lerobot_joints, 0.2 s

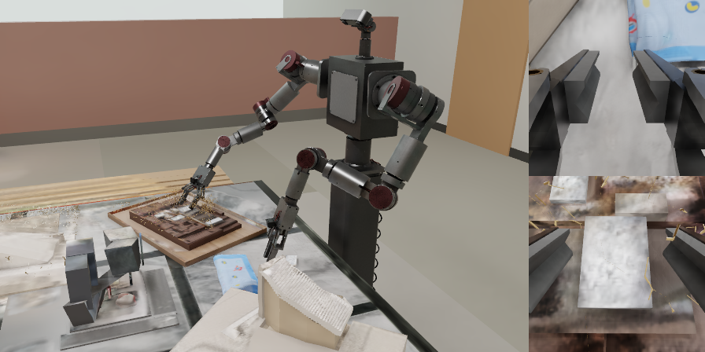R joints 121 -60 -104 -39 73 35 -50, 590 -387 69, 62 31 -72, 45 -89 1, 65. L joints 61 84 -59 -91 -9 95 -42, 448 318 155, 34 -4 -94, -11 -99 0, 24. Camera 934 1616 943, -32 -88 -34, -94 34 0
{"right_j1.pos": 120.9, "right_j2.pos": -60.2, "right_j3.pos": -103.5, "right_j4.pos": -39.0, "right_j5.pos": 73.4, "right_j6.pos": 35.0, "right_j7.pos": -50.5, "right_grip.pos": 78, "left_j1.pos": 60.7, "left_j2.pos": 84.5, "left_j3.pos": -58.6, "left_j4.pos": -90.7, "left_j5.pos": -9.4, "left_j6.pos": 94.6, "left_j7.pos": -41.8, "left_grip.pos": 30}

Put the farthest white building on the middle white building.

{"right_j1.pos": 121.2, "right_j2.pos": -60.5, "right_j3.pos": -103.6, "right_j4.pos": -38.5, "right_j5.pos": 73.4, "right_j6.pos": 35.0, "right_j7.pos": -50.6, "right_grip.pos": 80, "left_j1.pos": 60.7, "left_j2.pos": 84.5, "left_j3.pos": -58.6, "left_j4.pos": -90.7, "left_j5.pos": -9.4, "left_j6.pos": 94.6, "left_j7.pos": -41.8, "left_grip.pos": 32}
